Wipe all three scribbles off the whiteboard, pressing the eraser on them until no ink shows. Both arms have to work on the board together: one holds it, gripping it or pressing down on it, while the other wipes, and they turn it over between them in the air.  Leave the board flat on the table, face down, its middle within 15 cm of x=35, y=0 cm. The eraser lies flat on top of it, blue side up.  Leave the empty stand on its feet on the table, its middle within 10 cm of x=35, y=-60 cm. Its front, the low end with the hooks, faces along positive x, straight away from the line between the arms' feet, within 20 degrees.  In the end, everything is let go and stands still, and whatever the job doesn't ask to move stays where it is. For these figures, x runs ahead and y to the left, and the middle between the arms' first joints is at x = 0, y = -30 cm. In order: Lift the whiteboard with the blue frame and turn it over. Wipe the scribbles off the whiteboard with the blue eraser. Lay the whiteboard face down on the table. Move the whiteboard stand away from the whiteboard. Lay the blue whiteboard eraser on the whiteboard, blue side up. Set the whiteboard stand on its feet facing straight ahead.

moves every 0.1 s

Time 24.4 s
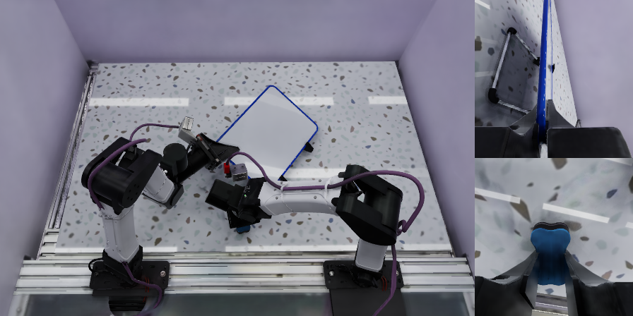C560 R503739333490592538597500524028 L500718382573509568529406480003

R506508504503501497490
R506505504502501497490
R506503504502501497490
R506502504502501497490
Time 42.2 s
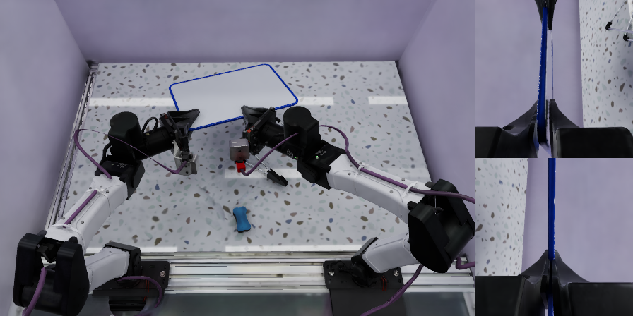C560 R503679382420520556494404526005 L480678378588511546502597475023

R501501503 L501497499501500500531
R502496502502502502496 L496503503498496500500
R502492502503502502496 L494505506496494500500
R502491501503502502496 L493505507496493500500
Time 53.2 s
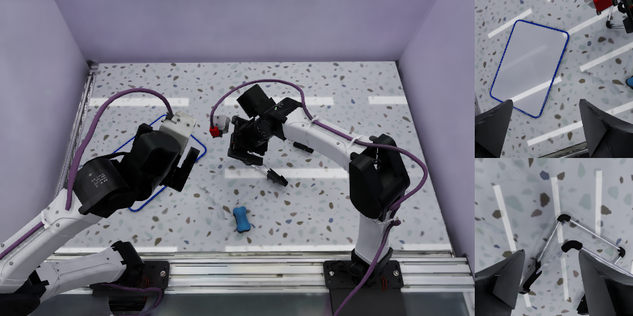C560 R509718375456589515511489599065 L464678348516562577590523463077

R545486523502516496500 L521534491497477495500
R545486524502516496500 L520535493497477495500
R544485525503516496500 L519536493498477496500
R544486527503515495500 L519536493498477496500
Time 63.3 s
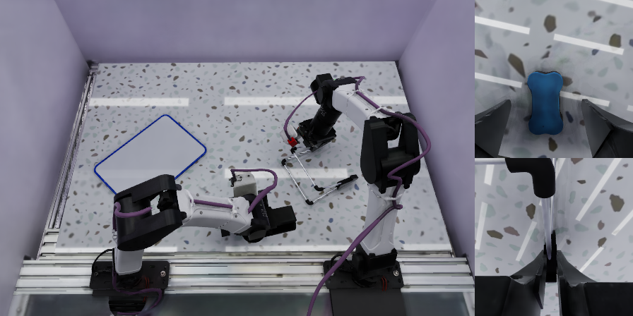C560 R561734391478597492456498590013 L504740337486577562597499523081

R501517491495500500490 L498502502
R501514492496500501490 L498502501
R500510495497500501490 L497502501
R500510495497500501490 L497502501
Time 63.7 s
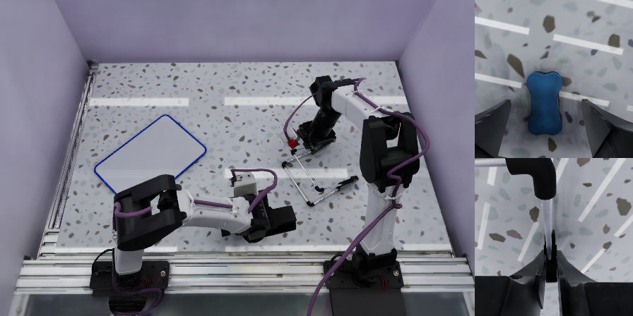C560 R561736390478597490456499590013 L504740337487577562598499522081

R500510495497500501490 L497502501
R500510495497500501490 L497502501
R500510494497500501490 L497502501
R500510494497500501490 L497502501
R500510495497500501490
R500510495497500501490
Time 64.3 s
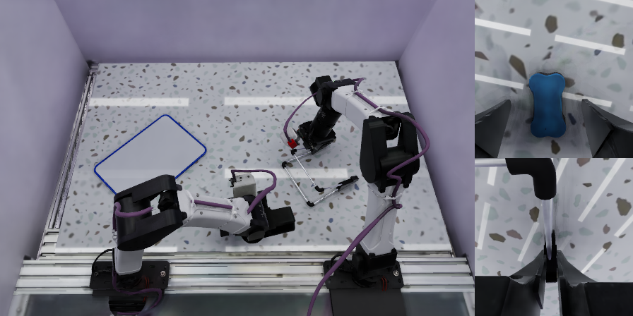C560 R561736390478597490456499590013 L503740337486577562598500521081

R500510495497500501490
R500510495497500501490
R500510494497500501532 L500500500500500500460
R500510494497500501532 L500500500500500500460
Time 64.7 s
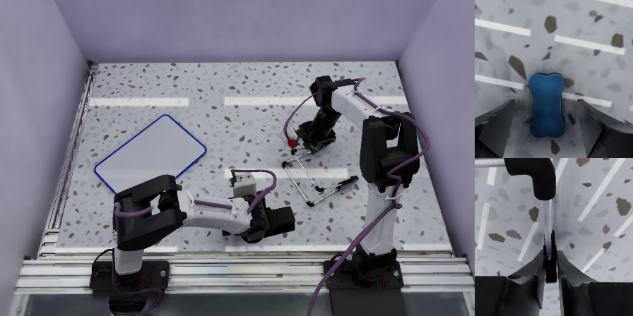C560 R561736390478597491456499590028 L503740337486577562598500521057

R500510494497500501529 L500500500500500500460
R500505493496500501500 L500500500500500500460
R500502493497500501500 L500499500500500500461
R501501492496500501500 L500499500500500500472
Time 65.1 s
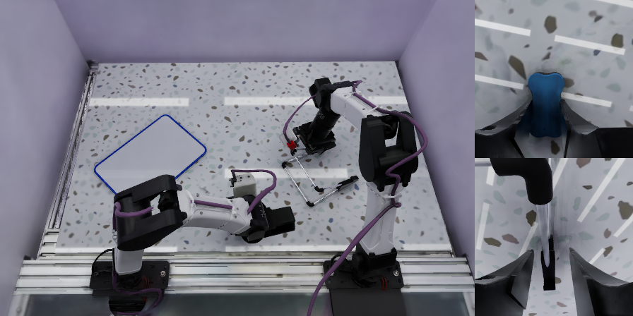C560 R561738391478597491455499590044 L503740337486577562598500521030

R501501492496500501500 L500500500500500500472
R501501492496500501500 L500500500500500500472
R501484493498500498509 L500485500500498500490
R501466494499501495509 L500471500500497500490
R502460495501501491506 L493460505500494500490
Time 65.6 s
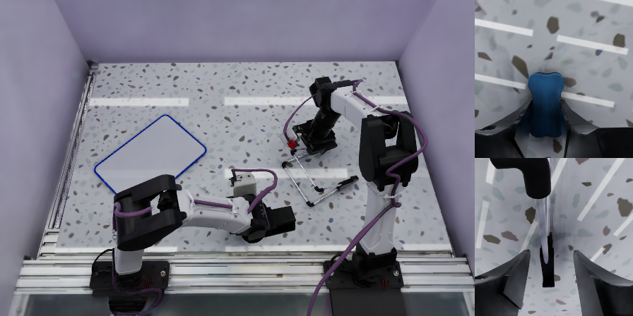C560 R561736392480598492455498590052 L503739337485577562598502521030

R503455496503501488500 L488451510500491498490
R503459492503501487500 L481449513501489497490
R504464491503501487500 L470458519501486497490
R506468493505502487500 L463470523500485498490
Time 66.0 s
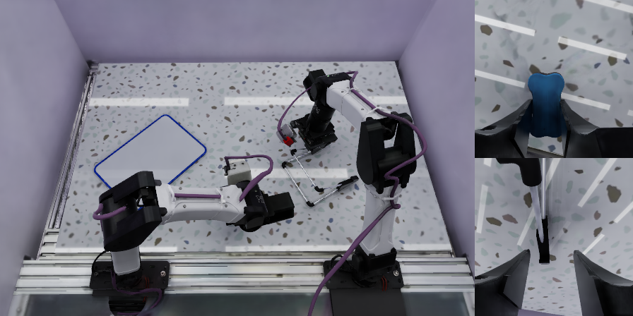C560 R561730393490599495454500589053 L498728340481577561596501528029

R507471495506502487500 L458480525500485499490
R505474495505502489500 L466487519500489499490
R504477494503516493509 L465492517500490500490
R504480494501531495509 L465494518500491500490
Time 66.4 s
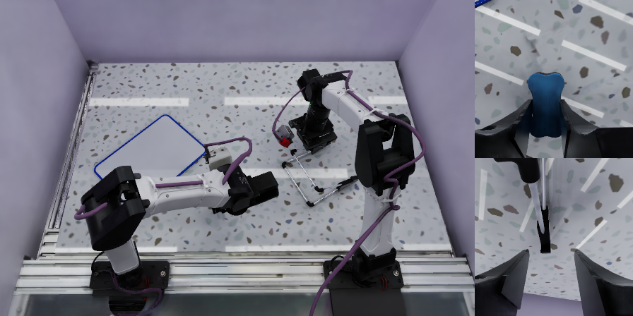C560 R562728393499600499459500591058 L488725347474577558592501540029

R503480494501543497507 L459495522500490499490
R502484494500537498500 L468494519501492498490
R502492490497540498500 L471493520501493497490
R502498487495543498500 L473494521502494497490
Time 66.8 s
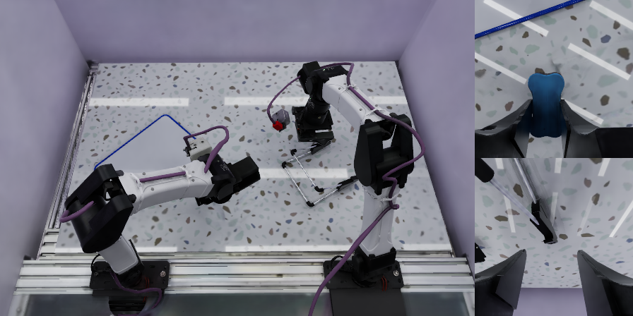C560 R562724394499600502493498600061 L476725352467577555587503549029

R502497488495549499500 L466496525501492498490
R502495489497540499500 L472496521501493498490
R502493489497542499500 L474495521501493497490
R503493490497545499500 L473495522502493497490
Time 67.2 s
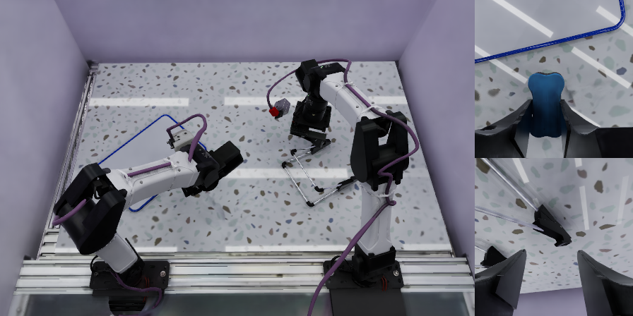C560 R561724393500600501530499595061 L466726358462577552583503556029

R504493492497551499500 L466496525502491497490
R504495492497541499500 L473495520502493497490
R503495491496543499500 L475495521502494497490
R502494491497545499500 L475496522502495497490
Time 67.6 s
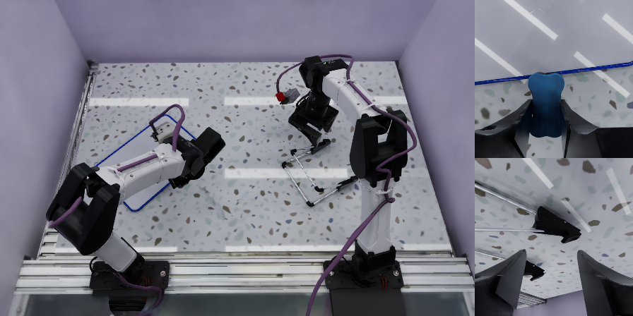C560 R561724393500600501565499576061 L455726364457576548577504563029

R501493493497548499500 L469496525502493496490
R502494492497541499500 L474496521502494496490
R502494493497537499500 L481496518502495496490
R501494493497533499500 L487496516502497495490
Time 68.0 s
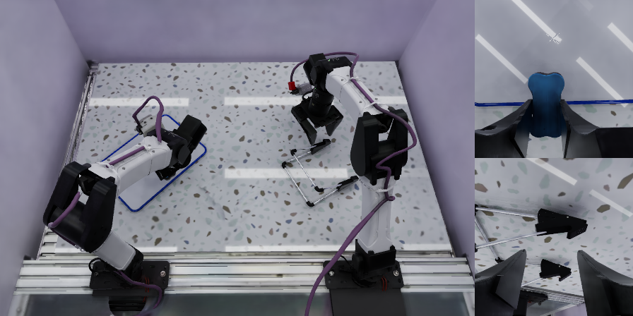C560 R561724392500600500588500548061 L445726370452576545572504570029

R501494493497530499500 L488497516502497495490
R501494494498527499500 L489497515501497495490
R502494494498523499500 L493497513501498495490
R501494495498519499500 L496498512501498495490
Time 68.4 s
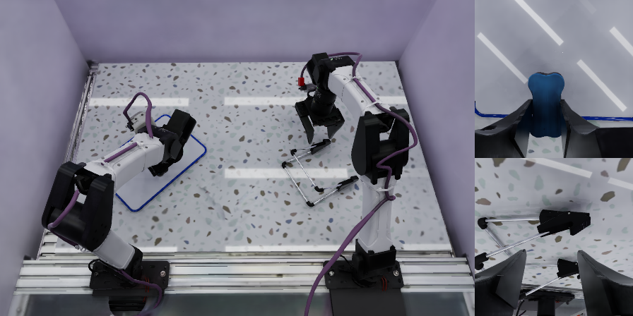C560 R561724392500600500596500527061 L440726372450576543569504572029

R502494495498516499500 L498498512502498495490
R502494495498515499500 L499498513502498495490
R502494495498514499500 L499498514502498495490
R502494495498514499500 L499498514502498495490
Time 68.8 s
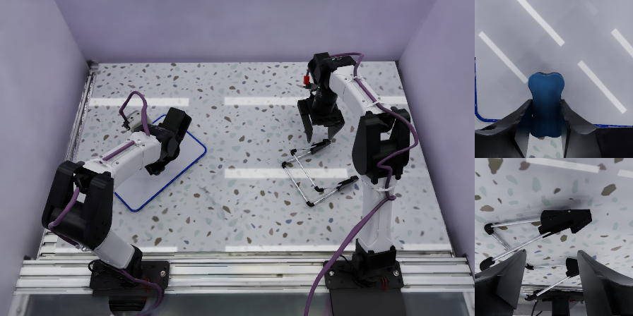C560 R561724392500600500599500515061 L437726373449576541567505574029

R502494495498511499500 L501497513502499495490
R503494495498531499500 L504496512502500494490
R503494495498550499500 L506495512503500494490
R503494495497568499500 L507495511503500494490
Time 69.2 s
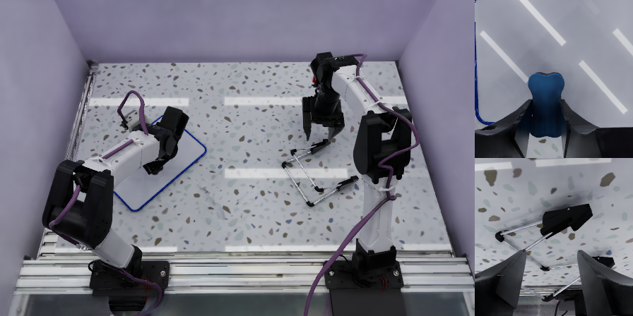C560 R561725392500600499599500488061 L436727373449576541567505574029

R503494494497578500500 L507495511503500494490
R501493494498582499500 L507495511503500495490
R499489496500584499500 L507495511503500495490
R497483500503563499500 L506495510503500495490
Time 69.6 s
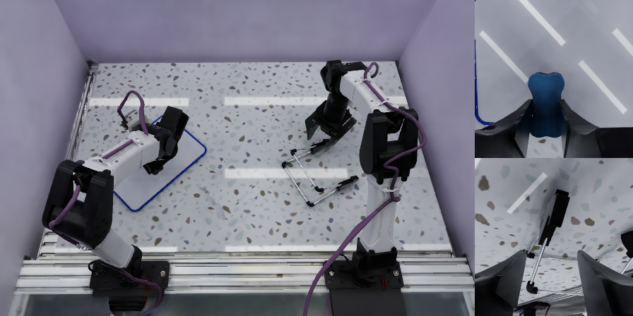C560 R562728390501600493567494426061 L436727373449576541567505574029

R498480503505541499500 L506495510503500495490
R499482504505522499500 L506495510503500495490
R501486501503512500500 L506495510503500495490
R502487498502507499500 L506495510503499495490
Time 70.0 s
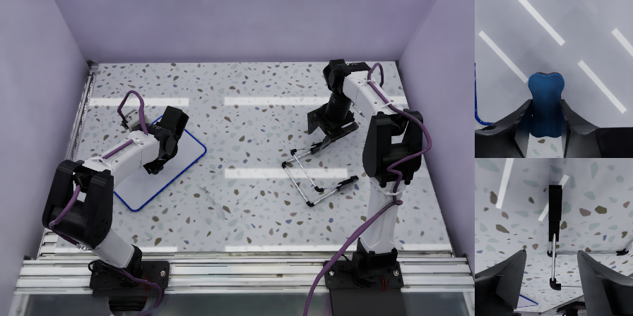C560 R561726392500600496548496412061 L436727374450576541567505574029

R502487496501505499500 L506495509503499495490
R502487496501504499500 L506495509502499495490
R502487496501503499500 L505496508502499496490
R502487495501503499500 L505496507502499496490
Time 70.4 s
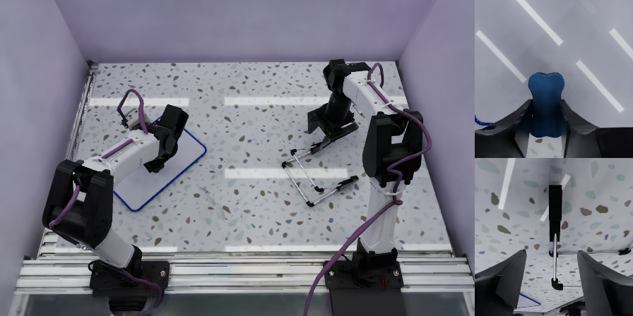C560 R561726392500600496546496411061 L437726375450576542567503574029

R502487495 L504497506501499496490
R502487495 L504497506501499496490
R502487495 L504497506501499496490
R502487495 L504498505501499497490
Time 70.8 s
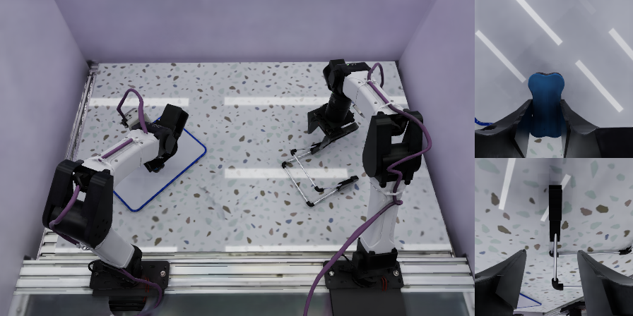C560 R561726392500600496546496411061 L437726375451576542567503574029

R502487495 L504498505501499497490
R502487495 L503498504501499497490
R503488495 L502499503501499497490
R503490495 L502498503
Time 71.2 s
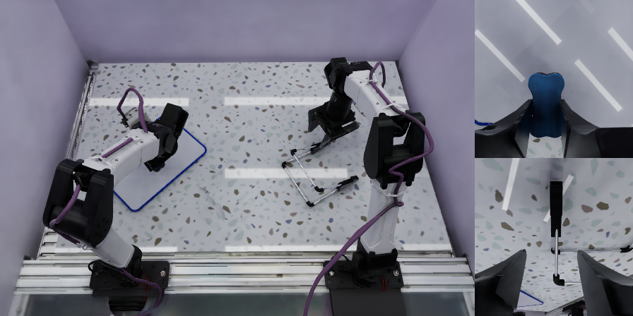C560 R561724392500600498545498411061 L437726375451577542567502574029

R502495495 L502498503
R503500495 L503498503
R503501495 L503498503
R502501495 L502498503
R502501495 L503498503
R503501496 L503498503
R502501496 L502498503
R502501496 L502498503
R503514497 L503498503
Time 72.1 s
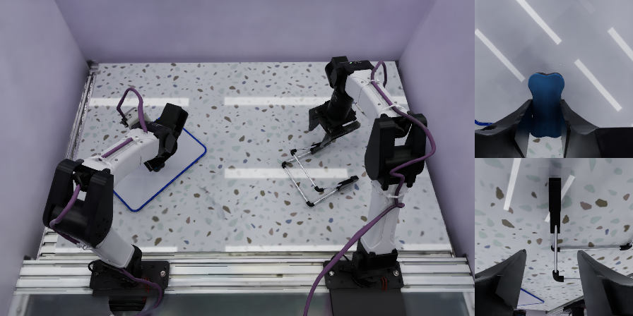C560 R561723392500600498544499410061 L437726375451577542567502574029

R504526498 L502498503
R504538499 L502498503
R504544503 L502498503
R503546507 L503498503
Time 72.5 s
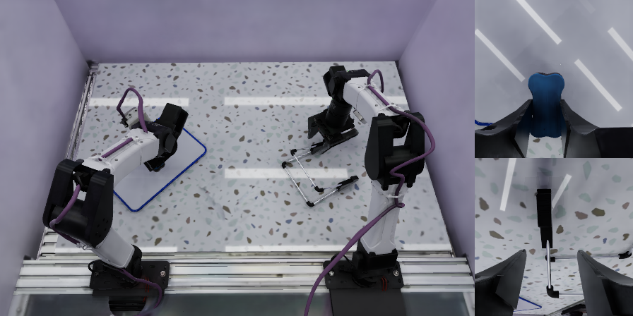C560 R561731390500600496544496410061 L437726375451577542567502574029

R503548508 L503498503
R502539507501500499460 L502498503
R502528506500500499460 L502498503
R503518505500500499460 L502498503
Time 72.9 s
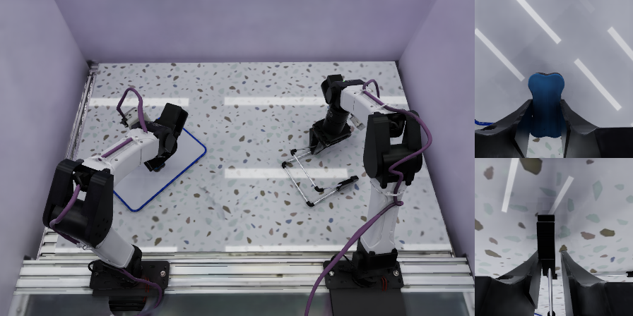C560 R561738390500600498544498410021 L437726375452577542567502574029

R503514505500500499476 L502498503
R503514503499500499482 L502498503
R503514502498500499488 L502498503
R503514502498500499488 L501498503
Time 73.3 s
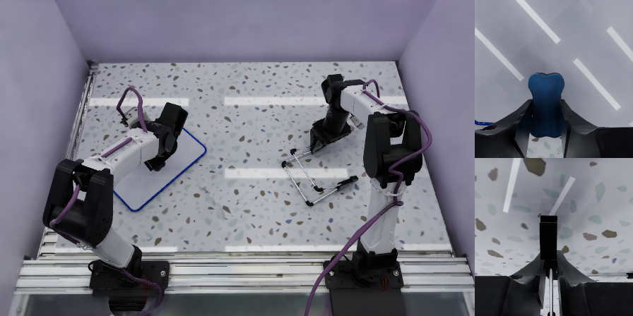C560 R561738391500600498544499410013 L437726376452577542567501574029

R503514502498500499488 L501499502
R502504502
R502495502
R502483502
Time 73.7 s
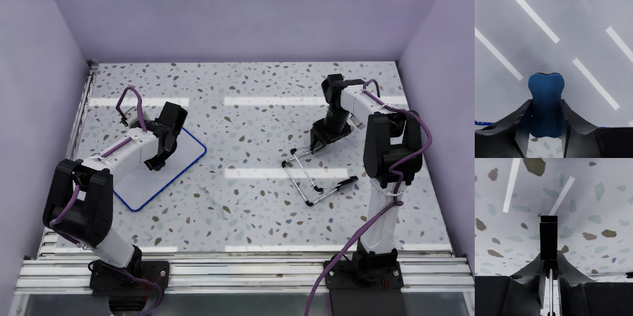C560 R561737391500600498544499410013 L437726376452577542567501574029

R502473502
R502477500498484499490
R503485497498468499490
R503493493497453498490
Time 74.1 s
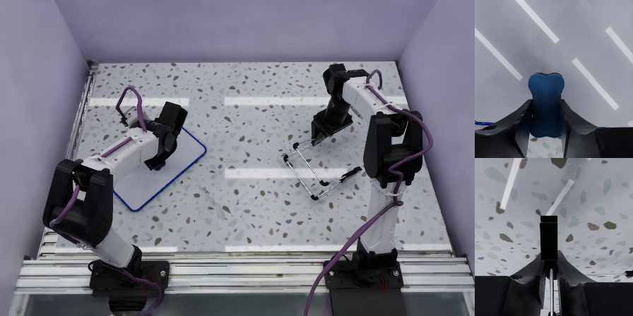C560 R561731394500600501555501417013 L438725376452577542567501574029

R503500492496445498490
R502504492496440498490 L500506500500502500490
R501504493496438498490 L500512501500504500490
R499502493497437498490 L500520501500505500490
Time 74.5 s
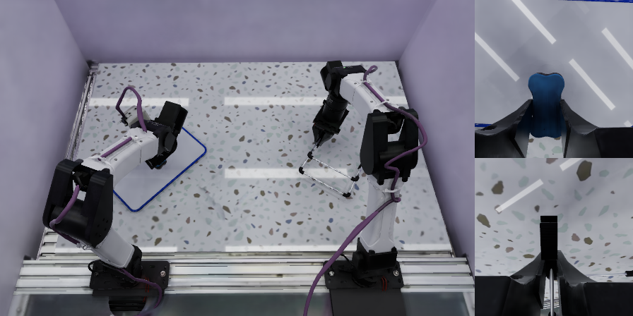C560 R563731393500600500588500453013 L438726378454577544567498574029

R498501494497438498490 L498528498498506501490
R499501495497452498490 L497526496497506502490
R500507496497468498490 L498523497498505502490
R501512497497482499490 L498518497499505502490
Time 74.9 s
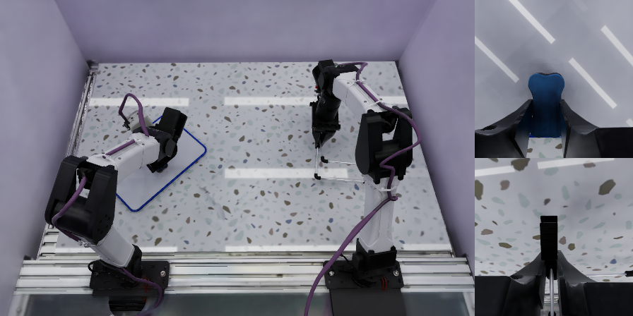C560 R562731392500600500600500493013 L438732378455577545569498572029

R501516498497490499490 L498518496498504502490
R500515498498493499490 L497516495497503502490
R499517498498495499490 L497515495497503502490
R499517498498496499490 L497514494497503502490
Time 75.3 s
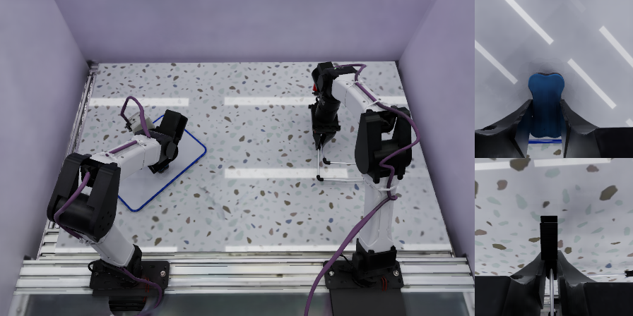C560 R563733391501600499600499497013 L438734379456577546570497571029

R498517499498497499490 L496515493497502502490
R498518500498497499490 L496515492497502502490
R499519499498497499490 L496516492497502502490
R499516499498497499490 L496513492497502502490
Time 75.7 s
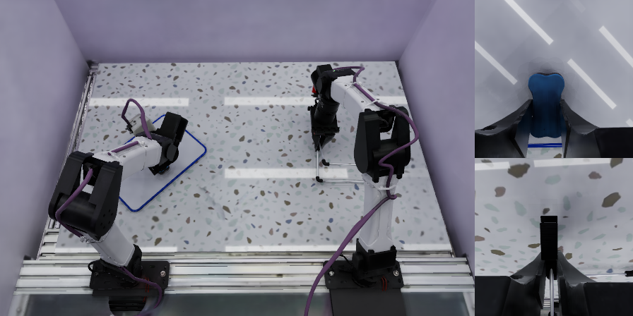C560 R563736392501600499600499497013 L438736379456577547570497571029

R499513498498497499490 L496511492497502502490
R498510499499497499490 L496509492497502502490
R499509499499497499490 L496508492497502502490
R499509498498497499490 L496508491496502502490
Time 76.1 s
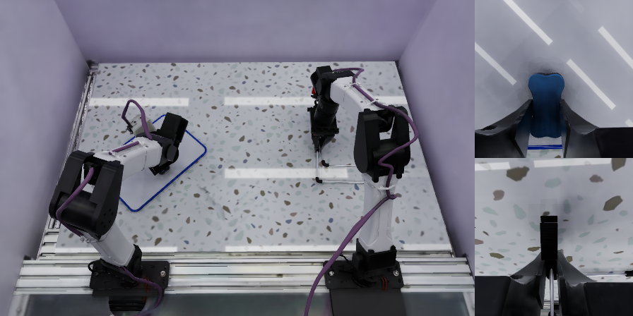C560 R563737392501600499600499497013 L439737379456576547570497571029

R499507498498497499490 L496508491496502502490
R499507498498497499490 L496508491496502502490
R499507498498497499490 L496508491496502502490
R499507498498497499490 L496508491496502502490
R499507498498497499490 L496508491496502502490
R499506498498497499490 L496507492497502502490
R498505498 L497505494498502502490
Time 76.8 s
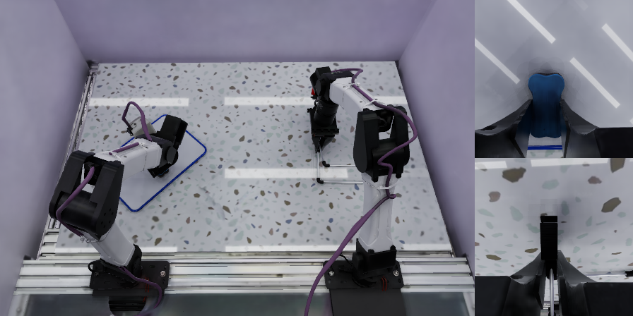C560 R563738392502600499600498499013 L438738377456577545571499571029

R497504499 L499502498
R496503499 L500500500
R496502499
R496502499
